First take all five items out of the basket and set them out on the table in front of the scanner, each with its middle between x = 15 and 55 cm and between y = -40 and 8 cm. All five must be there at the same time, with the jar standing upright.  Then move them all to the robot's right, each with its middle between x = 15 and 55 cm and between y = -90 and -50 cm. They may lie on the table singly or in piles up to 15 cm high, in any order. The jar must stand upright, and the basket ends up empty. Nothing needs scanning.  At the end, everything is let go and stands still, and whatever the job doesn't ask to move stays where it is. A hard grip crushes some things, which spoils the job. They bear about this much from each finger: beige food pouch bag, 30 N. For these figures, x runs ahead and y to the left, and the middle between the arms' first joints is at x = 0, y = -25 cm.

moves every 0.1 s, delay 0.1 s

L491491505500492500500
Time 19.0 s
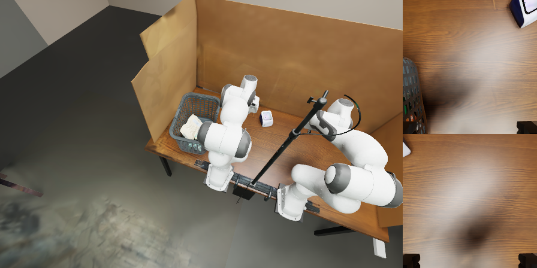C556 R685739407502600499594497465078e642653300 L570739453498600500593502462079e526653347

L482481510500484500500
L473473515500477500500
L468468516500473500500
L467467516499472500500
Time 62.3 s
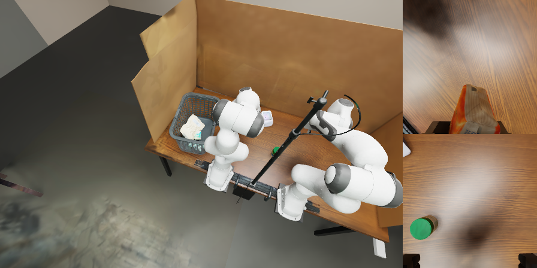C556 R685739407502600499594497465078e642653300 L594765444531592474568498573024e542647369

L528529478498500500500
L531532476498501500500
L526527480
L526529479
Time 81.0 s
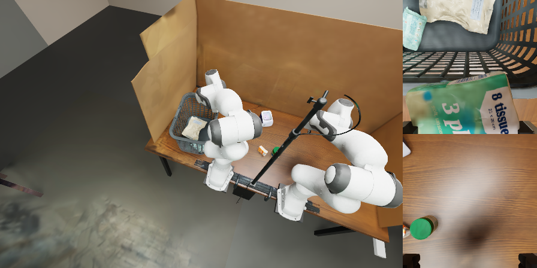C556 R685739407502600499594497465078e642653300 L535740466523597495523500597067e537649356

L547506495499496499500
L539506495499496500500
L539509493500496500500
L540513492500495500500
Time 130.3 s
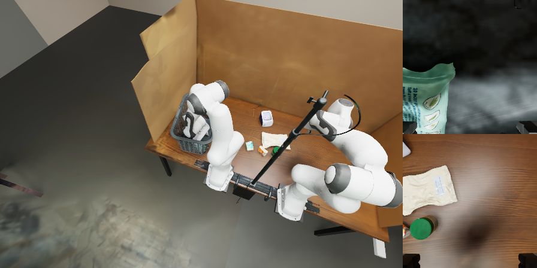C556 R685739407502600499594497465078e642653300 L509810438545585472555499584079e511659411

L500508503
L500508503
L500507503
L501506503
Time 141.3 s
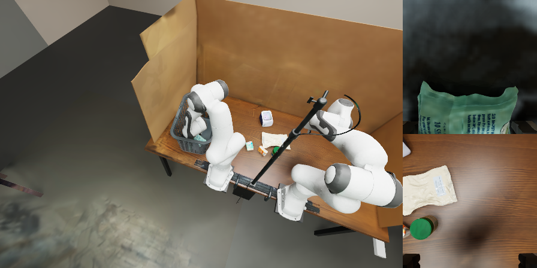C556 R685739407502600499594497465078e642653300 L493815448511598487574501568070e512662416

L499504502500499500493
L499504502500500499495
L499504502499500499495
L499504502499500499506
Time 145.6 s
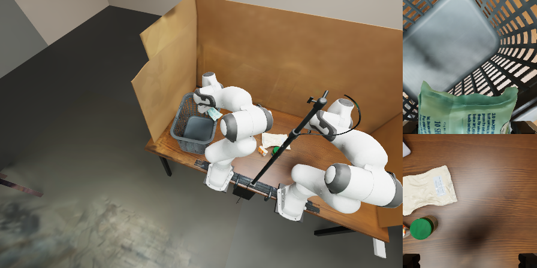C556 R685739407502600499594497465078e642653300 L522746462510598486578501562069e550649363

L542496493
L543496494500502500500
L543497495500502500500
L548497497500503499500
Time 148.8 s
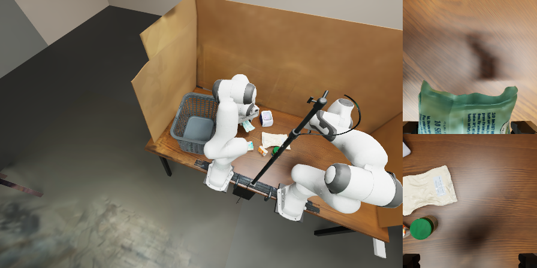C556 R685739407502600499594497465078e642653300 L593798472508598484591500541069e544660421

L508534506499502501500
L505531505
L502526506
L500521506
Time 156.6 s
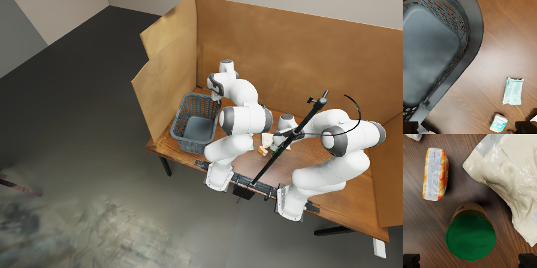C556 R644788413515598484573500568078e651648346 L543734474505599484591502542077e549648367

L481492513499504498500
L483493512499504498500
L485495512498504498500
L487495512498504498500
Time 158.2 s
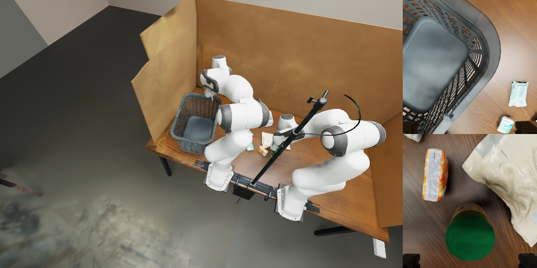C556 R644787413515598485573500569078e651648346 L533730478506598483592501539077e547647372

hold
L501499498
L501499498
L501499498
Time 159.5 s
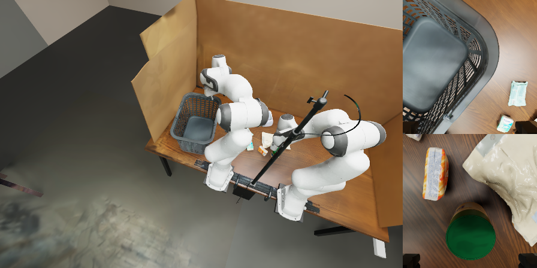C556 R644787413515598485573500568078e651648346 L533730479507598483592501539077e547647373

L500502498
L500502499
hold
hold
hold
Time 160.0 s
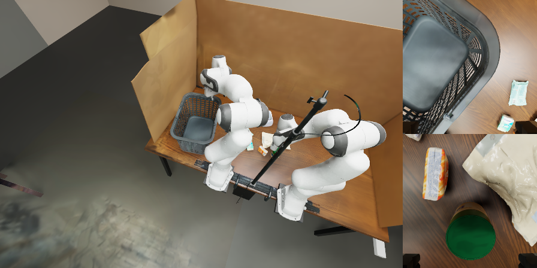C556 R644787413515598485573500568078e651648346 L533730478507598482592501539077e547647372

hold
R502510499
R503518498
R504524497
R503527498
R502526500
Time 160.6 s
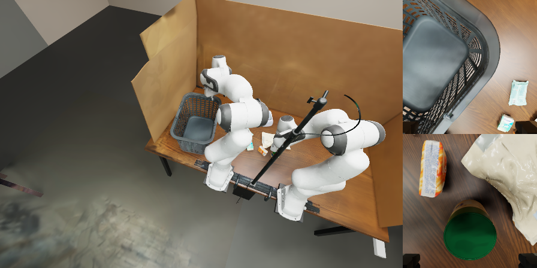C556 R645790411516598485573498569078e651649348 L533730478507598482592501539077e547647372

R502524501
R501521502
R501518503
R501516503
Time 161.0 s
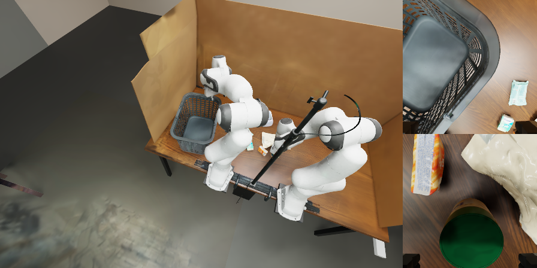C556 R646795410516597485573499569078e652650354 L533730478507598482592501539077e547647372

R501516504
R501516504
R500514504
R500511505
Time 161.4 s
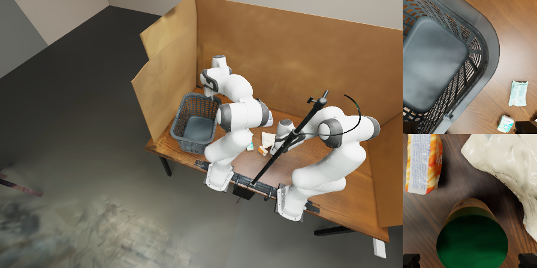C556 R647798410516598485573499569078e653651356 L533730478507598483592501539077e547647372

R500508505
R500507506
R500506506
R500506506
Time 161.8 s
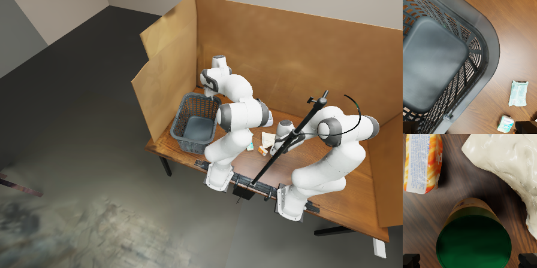C556 R646799409516598485573499569078e653651358 L533730478507598483592501539077e547647372

R500506506
R500505505
R499504504
R499502502
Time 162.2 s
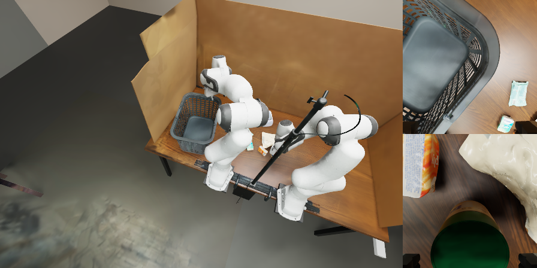C556 R647800411515598485573500568078e653652360 L533730478507598483592501539077e547647372

hold
hold
R500498499
R500498499
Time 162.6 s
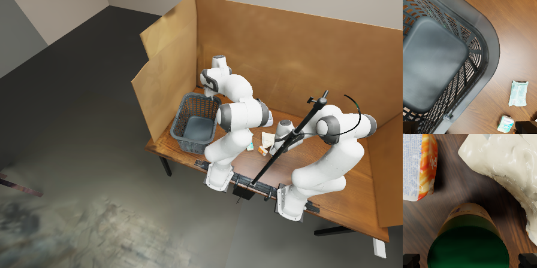C556 R646801411515598484573500568078e653653361 L533730478507598483592501539077e547647372

R500498499
R500498499
R500498499
R500498499
R500498499
R500502499
R501506499
R502509498
R502513497
R501515496
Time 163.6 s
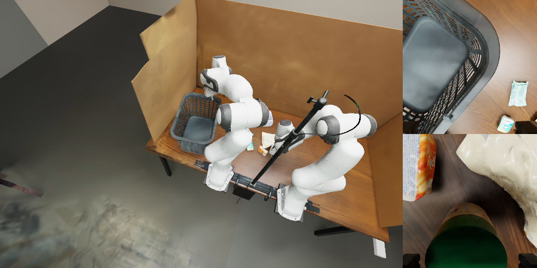C556 R647801411515598485573499569078e654653362 L533730478507598483592501539077e547647372

R500513496
R499513496
R499513497
R499513498
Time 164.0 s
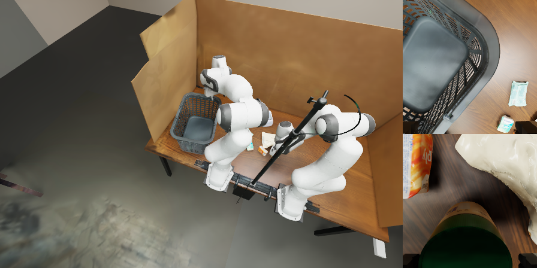C556 R648803411515598485573499568078e654654364 L533730478507598483592501539077e547647372

R499512498
R499511499
R499508500499500501494
R499507501499500501494
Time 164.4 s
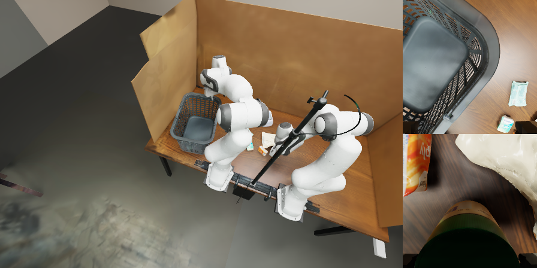C556 R648805410515598485573499568075e654655366 L533730478507598483592501539077e547647372

R499506501499500501489
R499505501499500501489
R499505501499500500489
R499505501499500500494
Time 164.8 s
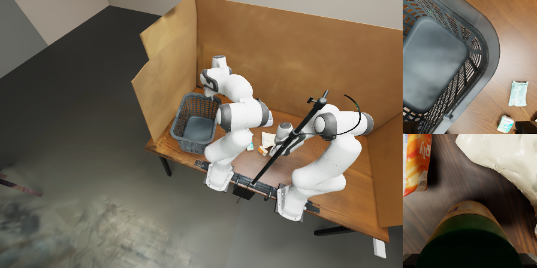C556 R648806410515598485573499568068e654655366 L533730478507598483592501539077e547647372

R499505501499500500494
R499505501499500500494
R499505501499500501504
R499505501
R499505501
R499505501
R499505501
R499505501
R499505501
R499505501
R499505501
R499505501
R499505501
R499505501
R499499501
R499493501
R500475501
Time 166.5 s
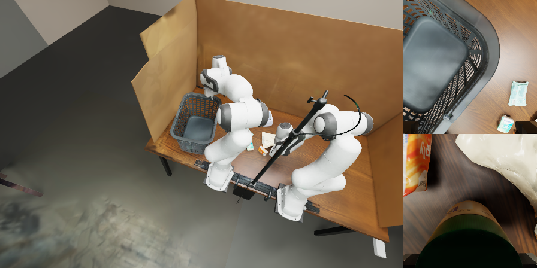C556 R648806410515598485573499568068e654655366 L533730478507598483592501539077e547647372

R501457501
R517453503
R532454503
R542463500
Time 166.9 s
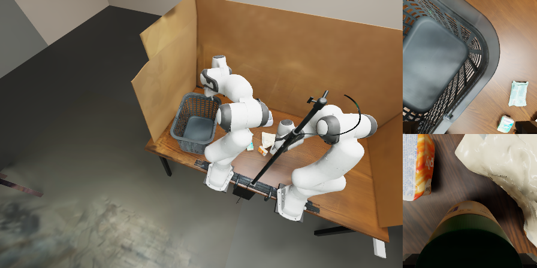C556 R648799412513598485574501568068e654652360 L533730478507598483592501539077e547647372

R548474497
R550483496
R550488496
R537490496
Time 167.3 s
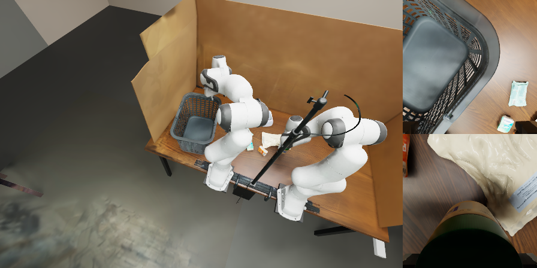C556 R662793415514598486574499567068e656650353 L533730478507598483592501539077e547647372

R538490497
R540490499499497499500
R547490499499497499500
R538491499
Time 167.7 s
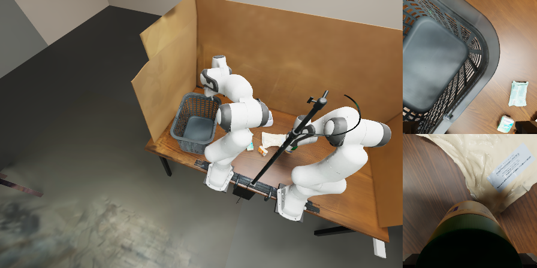C556 R673792415513598485574500567068e659650353 L533730478507598483592501539077e547647372

R539492495
R540493492
R545494489
R537495491
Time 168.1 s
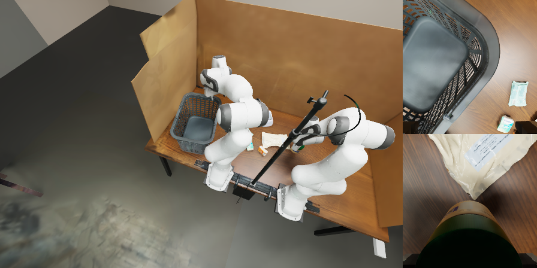C556 R685791414514598485574500567068e662650352 L533730478507598483592501539077e547647372

R537495487
R538496484
R542496480
R533497484
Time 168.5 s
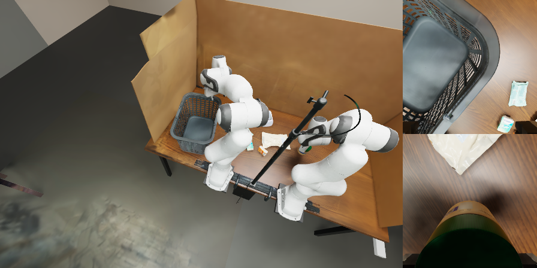C556 R696790410514598484574500567068e664650351 L533730478507598483592501539077e547647372

R533497481
R532498478
R536498473
R528498477
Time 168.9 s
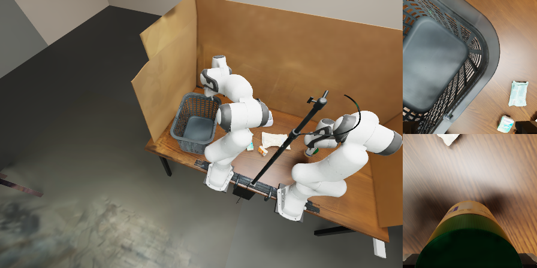C556 R707790405514598484574500567068e667650350 L533730478507598483592501539077e547647372

R528498475
R529499473
R532499469
R525499474
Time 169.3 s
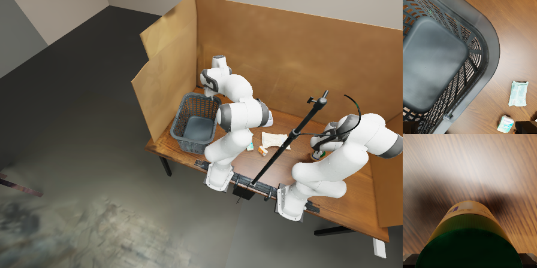C556 R717790398514598484574500567068e669650348 L533730478507598483592501539077e547647372

R526499473
R528499473
R532499470
R526498476
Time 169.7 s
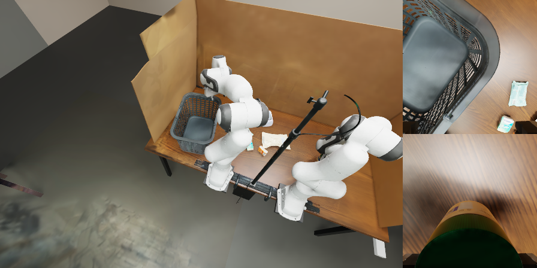C556 R726791390514598484574500567068e672650347 L533730478507598483592501539077e547647372

R529498476
R532498476
R537498473
R530499479
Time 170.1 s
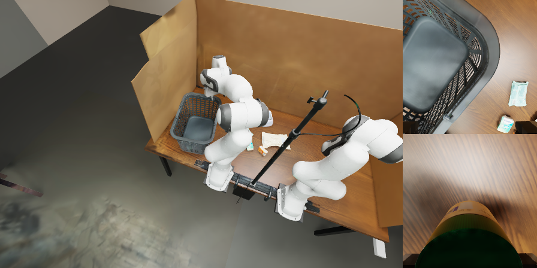C556 R734791383514598484574500567068e675651346 L533730478507598483592501539077e547647372

R531504478
R532509478
R533512477
R527510481
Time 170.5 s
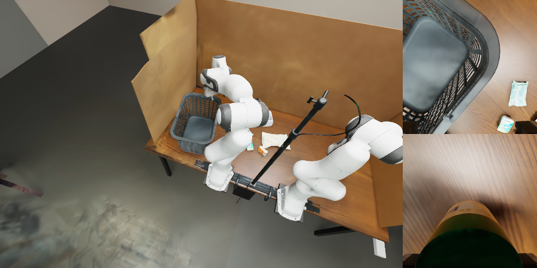C556 R743792376515598484574500568068e678652346 L533730478507598483592501539077e547647372

R518516489
R510519496
R505522500
R504521500
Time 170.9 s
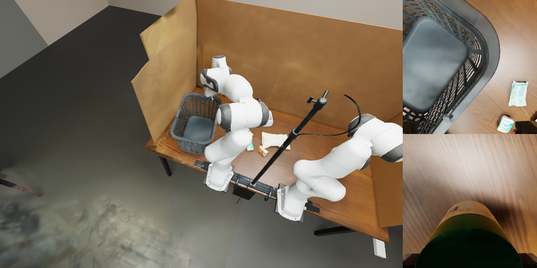C556 R748796372515598484573500568068e684655350 L533730478507598483592501539077e547647372

R504518500
R504514500
R505511500
R504509500
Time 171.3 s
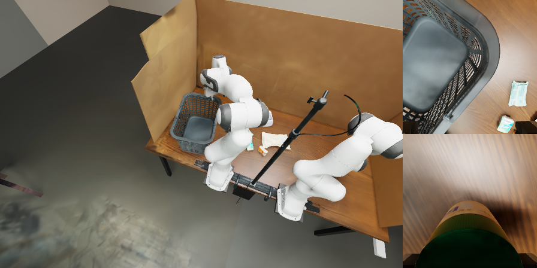C556 R748802372514598484572501569068e688658354 L533730478507598483592501539077e547647372

R504508500
R504508500
R504505500
R503503500501502500514
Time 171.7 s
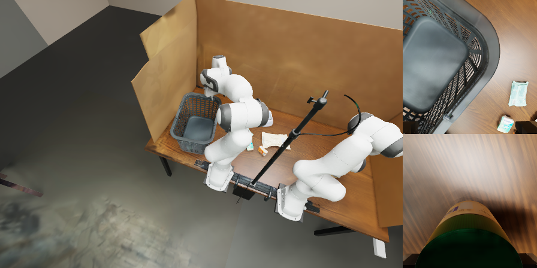C556 R749805371514598484572501570068e690660357 L533730478507598483592501539077e547647372

R503500500501502500511
R502499500501502500509
hold
hold
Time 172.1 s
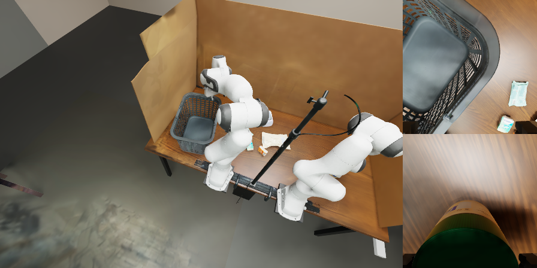C556 R749806372514598484572501570078e691660357 L533730478507598483592501539077e547647372

hold
hold
hold
hold
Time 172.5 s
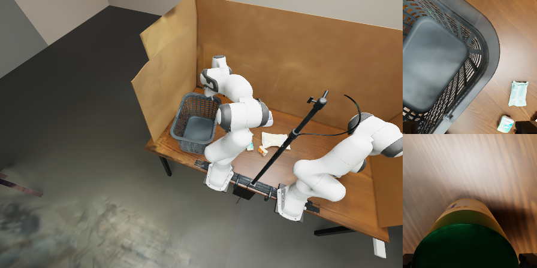C556 R749806371514598484573500568078e691660357 L533730478507598483592501539077e547647372

hold
hold
hold
hold
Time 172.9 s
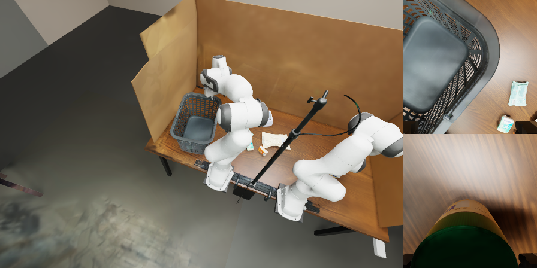C556 R749806372514598485573500568078e691660357 L533730478507598483592501539077e547647372

hold
hold
R498483502
R495465505
R486452512
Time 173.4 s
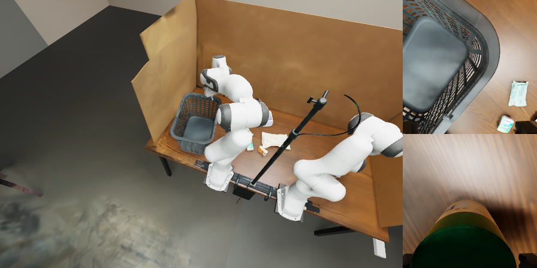C556 R750805372514598485573500569078e690660356 L533730478507598483592501539077e547647372

R476444516
R463455521501501501500
R453471524501502502500
R447486525501504503500
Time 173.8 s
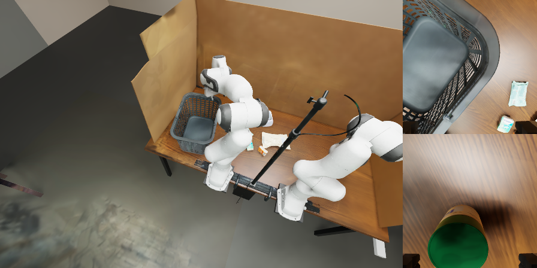C556 R747793378515598486572499570078e681654349 L533730478507598483592501539077e547647372

R456495518500504502500
R459498518500505502500
R459499518500505502500
R456499522500505502500
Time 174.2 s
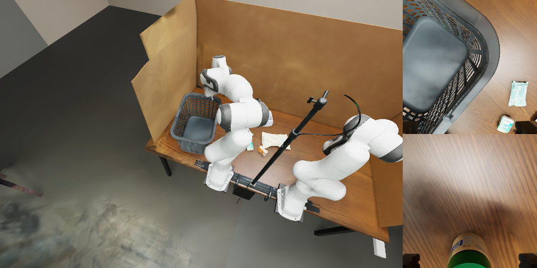C556 R735791386513598488572499569078e676651347 L533730478507598483592501539077e547647372

R463498517500504501500
R462498518500504501500
R461497519500505501500
R457498522500505502500
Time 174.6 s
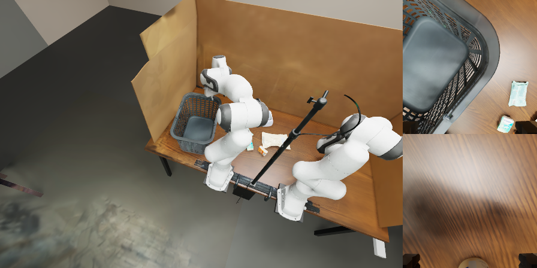C556 R725792393512599489573499568078e673651349 L533730478507598483592501539077e547647372

R464497517499504501500
R462497516499504501500
R460498516500505501500
R456498518500505501500
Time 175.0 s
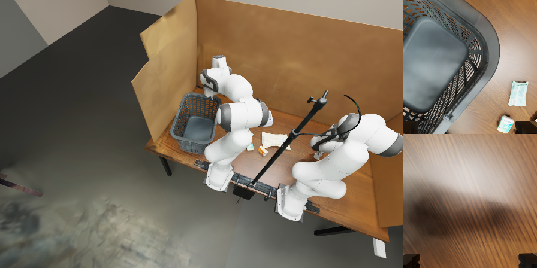C556 R716793400510599491574499567078e671651351 L533730478507598483592501539077e547647372

R463497514500504501500
R461497513500504501500
R459497512500504501500
R454498514500505501500
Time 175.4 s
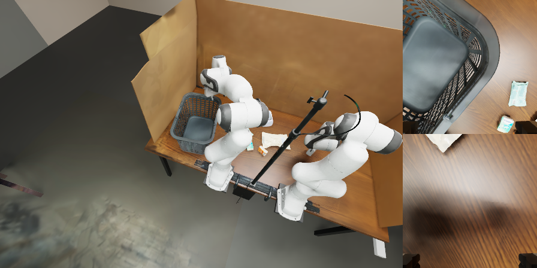C556 R705793407509599492575499566078e669651352 L533730478507598483592501539077e547647372

R461497510500504501500
R460497508500504501476
R458497507500505501476
R453497508500505500492
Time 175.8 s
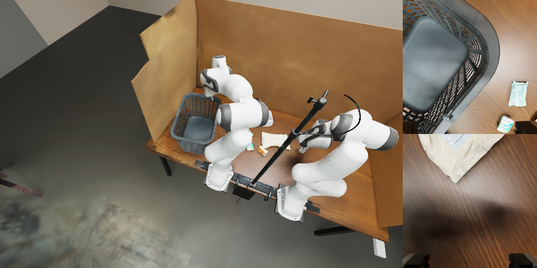C556 R694794412507600493576499564054e666651354 L533730478507598483592501539077e547647372

R461497505500504500510
R459497503500504500500
R457497502501504500500
R452497502501505501500
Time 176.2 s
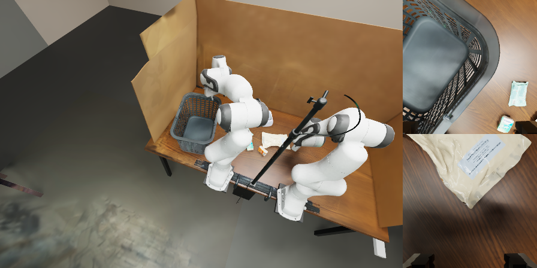C556 R683794416506600493577500563055e663651355 L533730478507598483592501539077e547647372

R460496501501504500500
R459496499501504500500
R458496498502504500500
R452496497502505500500
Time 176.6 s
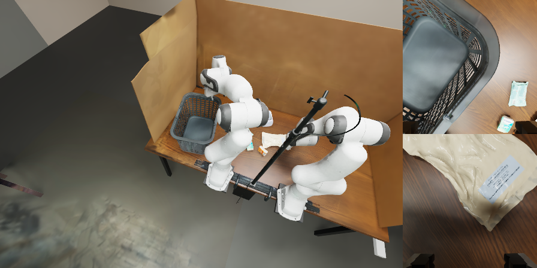C556 R671795418504600494578501562055e660651356 L533730478507598483592501539077e547647372

R460496496502504500500
R459496495502504500500
R458496494502504500500
R454496494502504500500
